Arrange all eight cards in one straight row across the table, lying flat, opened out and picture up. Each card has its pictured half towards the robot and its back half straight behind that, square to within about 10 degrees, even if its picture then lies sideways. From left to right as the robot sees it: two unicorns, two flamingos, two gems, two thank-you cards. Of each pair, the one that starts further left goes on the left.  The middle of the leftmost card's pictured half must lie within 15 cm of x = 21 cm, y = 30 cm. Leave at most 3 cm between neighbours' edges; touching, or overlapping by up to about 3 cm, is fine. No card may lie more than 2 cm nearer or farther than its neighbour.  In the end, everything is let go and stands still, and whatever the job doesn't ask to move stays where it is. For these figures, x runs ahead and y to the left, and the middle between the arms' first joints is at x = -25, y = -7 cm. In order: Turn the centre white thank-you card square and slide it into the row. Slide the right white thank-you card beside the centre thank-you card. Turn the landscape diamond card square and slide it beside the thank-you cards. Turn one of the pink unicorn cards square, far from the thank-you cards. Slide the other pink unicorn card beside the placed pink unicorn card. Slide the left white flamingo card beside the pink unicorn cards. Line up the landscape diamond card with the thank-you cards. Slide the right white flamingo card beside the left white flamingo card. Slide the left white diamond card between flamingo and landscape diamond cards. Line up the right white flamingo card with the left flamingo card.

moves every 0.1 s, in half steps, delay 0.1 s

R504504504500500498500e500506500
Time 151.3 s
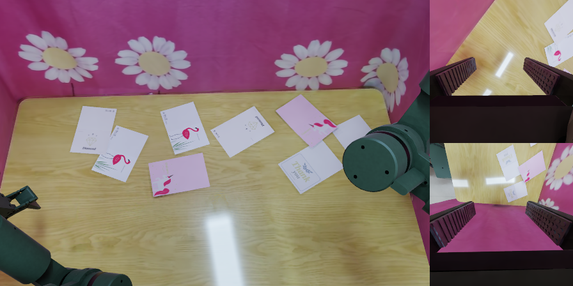C563 R603656341500600502489498599087e567627311 L398711310498597525574484565086e440686272

R515512515503500490500e504524502
R525524531506500480500e506546503
R530534541507498472500e508564501
R530542547507494469500e510578497
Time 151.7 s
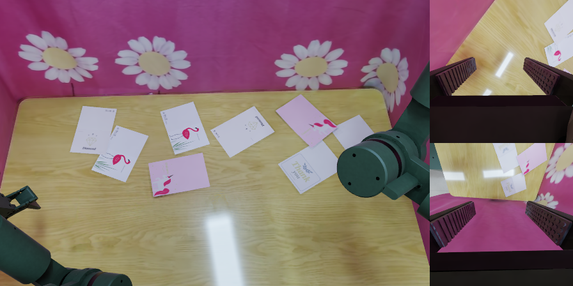C563 R606659346511599505488496599087e568634311 L398711310498597525574484565086e440686272

R521546552509490467500e509584491
R507550553509486467500e510588483
R494552548507482471500e510586477
R482552541506480476500e508576475
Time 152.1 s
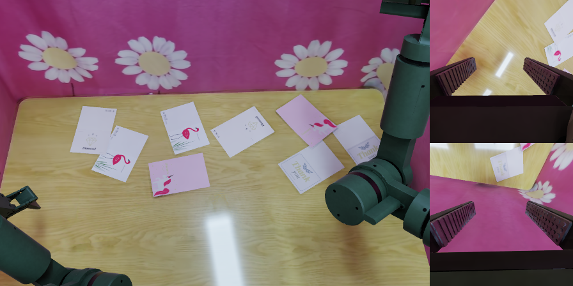C563 R610669358534593515478493597087e570651309 L398711310498597525574484565086e440686272

R475548532506482480500e507566472
R474538522503486486500e506548476
R483524510501490492500e503528486
R496510504e501512494
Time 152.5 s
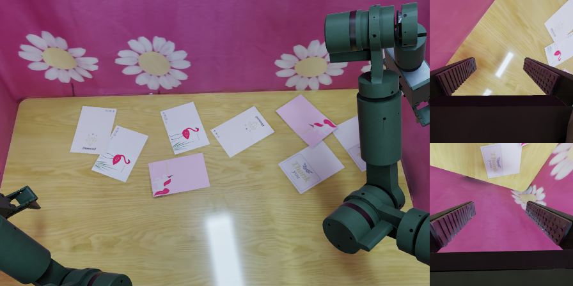C563 R605678364543587523465493593087e571664304 L398711310498597525574484565086e440686272

hold
hold
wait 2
R496506504502498498500e502508496
R485526513503488494500e509530485
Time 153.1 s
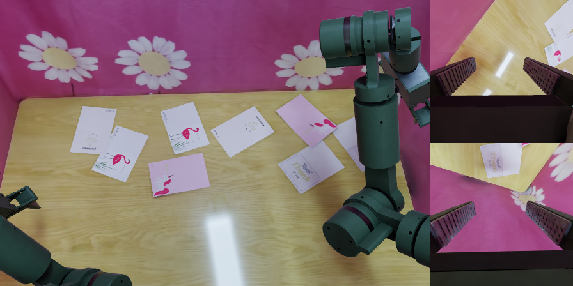C563 R604679365544587524463493593087e572666302 L398711310498597525574484565086e440686272

R468554519503476488500e517556471
R446582517503468486500e522576454
R421606505499460488500e528584438
R399622482495454491500e529584428
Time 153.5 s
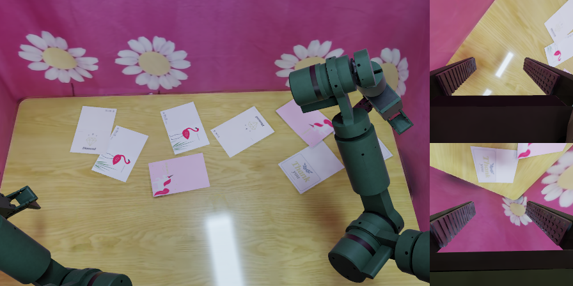C563 R594693368545582535444495583087e575678295 L398711310498597525574484565086e440686272

R386630457492452495500e528578420
R385622437490456501500e526564420
R406598433490464503500e520546436
R444558453494478501500e512526459
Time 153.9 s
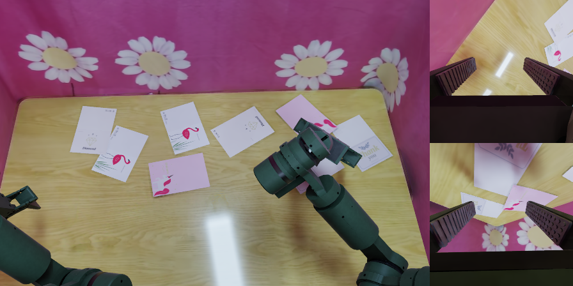C563 R570719359532584544419500559087e581693280 L398711310498597525574484565086e440686272

R480522480498494502500e503508486
R496504498
hold
hold
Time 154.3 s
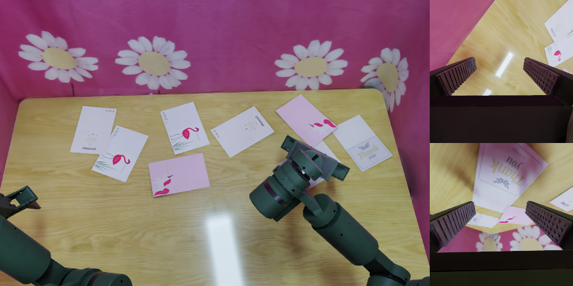C563 R565724355529585545416500554087e582696275 L398711310498597525574484565086e440686272

hold
R500504500500500500473
R498510498500500500473
R498512498500500500481
R500510498
R500508498500500500506
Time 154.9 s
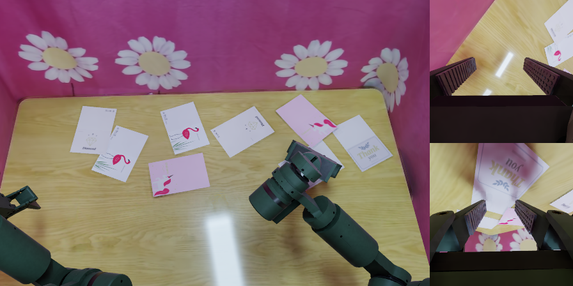C563 R565726355529585545416500554056e583697274 L398711310498597525574484565086e440686272

R498508498
R498508498
R500508498
R500506500
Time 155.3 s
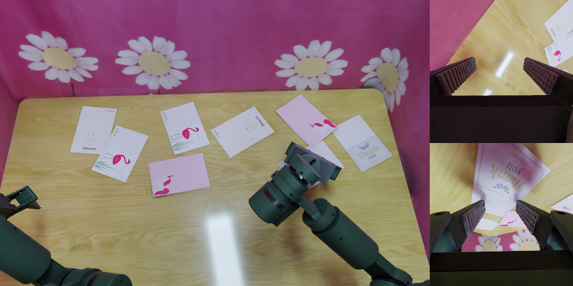C563 R564728354529585545416500554058e583697273 L398711310498597525574484565086e440686272

R498506500
R498506498
R500504498
R500504500
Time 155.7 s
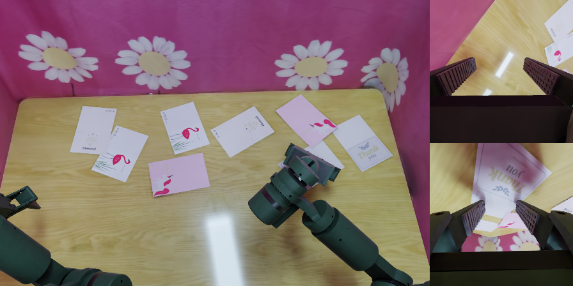C563 R564729354529585545416500554058e584698273 L398711310498597525574484565086e440686272

R500504500
R500504498
R500506500
R500506500
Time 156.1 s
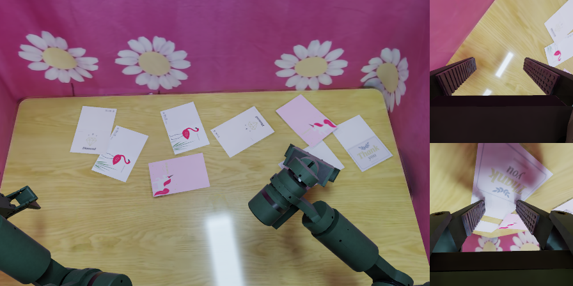C563 R564730354529585545416500554058e584698272 L398711310498597525574484565086e440686272

R500504500
hold
R500502500
R500504500
R500506498
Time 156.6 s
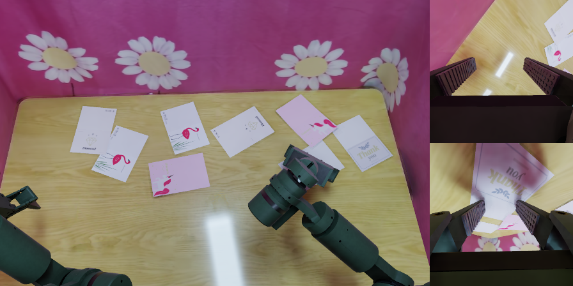C563 R564731354529585545416500554058e584698272 L398711310498597525574484565086e440686272

R500504498
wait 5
R500500500
R500500496
R501502490
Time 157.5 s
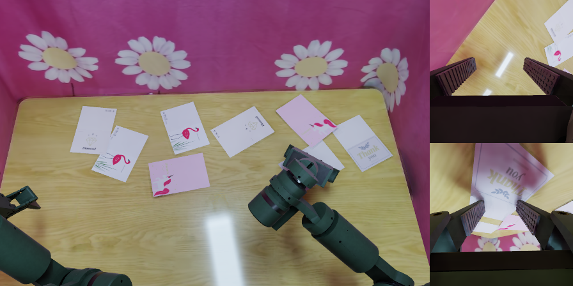C563 R564731354529585545416500554059e584698272 L398711310498597525574484565086e440686272

R502502482500498498500
R502502476502496498500
R502502474500488500500
R500502474498480500500
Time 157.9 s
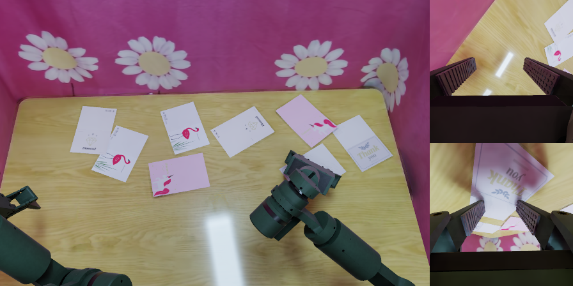C563 R564731350528584547414500551059e586700269 L398711310498597525574484565086e440686272

R500502478498474500500e525518466
R500502480498468502500e529518465
R500504480496466502500
R499504486494466501500
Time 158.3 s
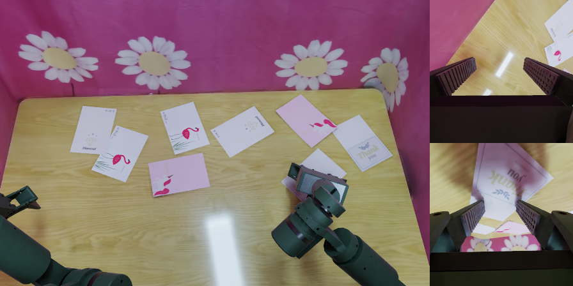C563 R564731345516585550405500531059e593704263 L398711310498597525574484565086e440686272

R499502488492466501500
R501502488492466499500e519506488
R501502490492468499500e513504487
R499502490492468501500
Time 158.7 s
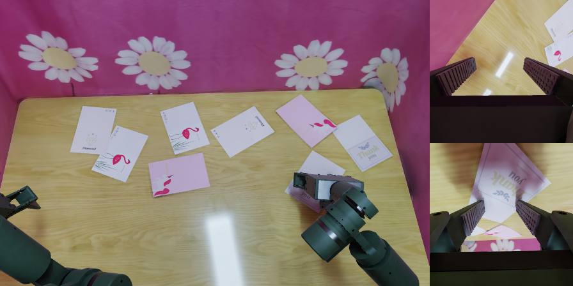C563 R564731343503588548400501505059e599705262 L398711310498597525574484565086e440686272

R499502492492468499500
R501502492490468499500
R499502492488466499500
R501502494490468497500
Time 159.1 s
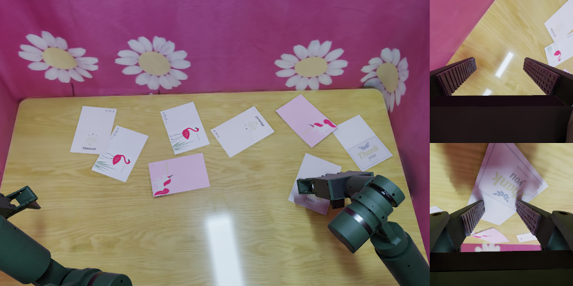C563 R563731341491591540402500479060e604705265 L398711310498597525574484565086e440686272

R501502494490470495500
R499502492488470495500e499490530
R499500492488468495500
R499502492487468493500
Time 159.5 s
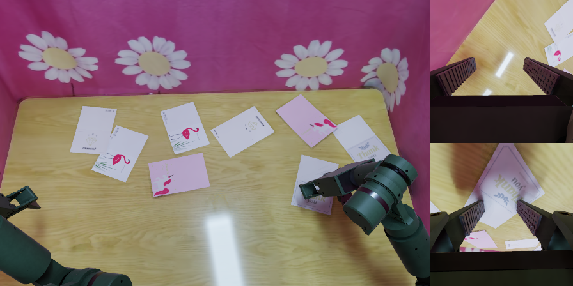C563 R563732339485594530411500455061e606703272 L398711310498597525574484565086e440686272

R500500496491478493500
R500500498496486496500
R500496500498494498500
R502492500
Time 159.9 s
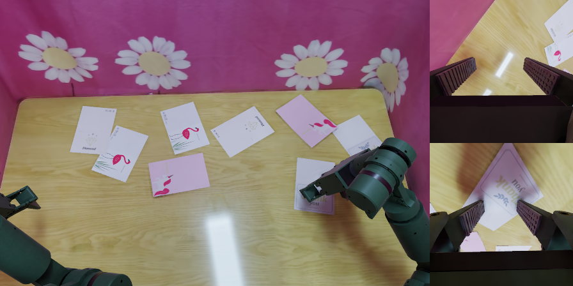C563 R563732338486597522418501442061e606701277 L398711310498597525574484565086e440686272

R500482500
R500474498
R500482500
R502482498
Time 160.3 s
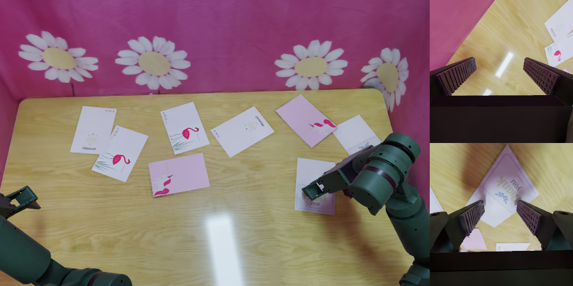C563 R563728337486597521418501442061e604700280 L398711310498597525574484565086e440686272

R503476494
R502474496
R502480498
R500490500
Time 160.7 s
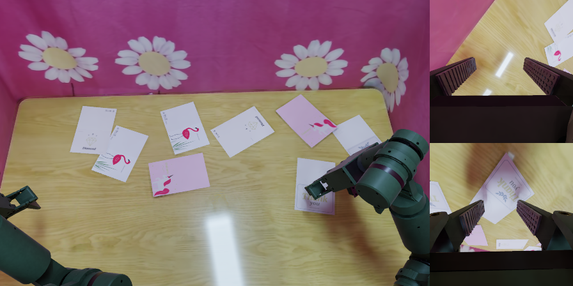C563 R564723336486597521418501442061e602699282 L398711310498597525574484565086e440686272

hold
hold
hold
R497504506500510502500
R497508512500520502500
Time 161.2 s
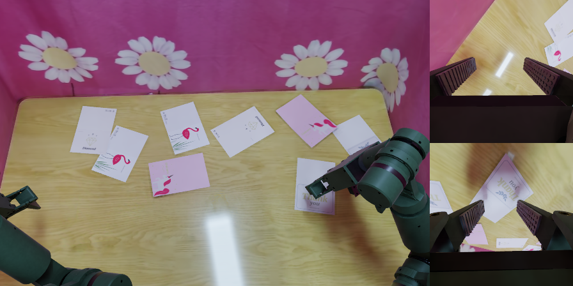C563 R564723337486597522417500444061e602698282 L398711310498597525574484565086e440686272

R497512510500522500500
R497514510500522500500
R497520510500518500500
R497522508500516498500
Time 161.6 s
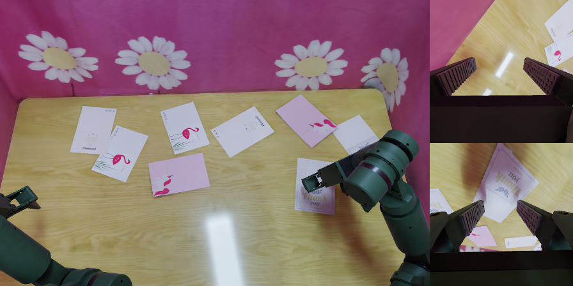C563 R563725340489596524409500458061e600699280 L398711310498597525574484565086e440686272

R497524506498514498500
R498526504498510500500
R500516502
R502508500
